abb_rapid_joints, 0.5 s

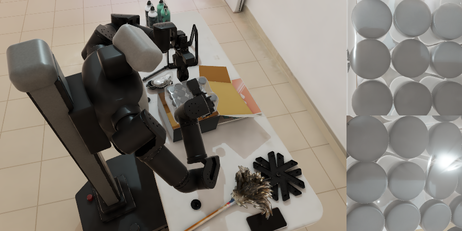R joints -36 -33 57 -137 27 78 71, 373 -8 213, 21 47 -86, 98 -7 21, 92. L joints -51 59 -55 -130 -7 60 -86, 384 186 237, -2 -26 -96, -100 8 0, 0. Camera -65 -655 1242, 25 53 -81, 91 -42 0
T_ROB_R: MoveAbsJ [-36.2,-33.2,56.8,-137.3,27.1,78.2,71.0], vmax, fine, tool0;
T_ROB_R: g_MoveTo 92.4;
T_ROB_L: MoveAbsJ [-51.4,59.3,-55.1,-130.1,-7.4,59.9,-85.5], vmax, fine, tool0;
T_ROB_L: g_MoveTo 0.0;

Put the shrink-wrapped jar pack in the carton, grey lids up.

T_ROB_R: MoveAbsJ [-35.4,-26.3,58.1,-134.3,32.0,77.3,72.6], vmax, fine, tool0;
T_ROB_R: g_MoveTo 92.0;
T_ROB_L: MoveAbsJ [-49.4,63.7,-52.5,-130.0,-5.1,55.1,-85.0], vmax, fine, tool0;
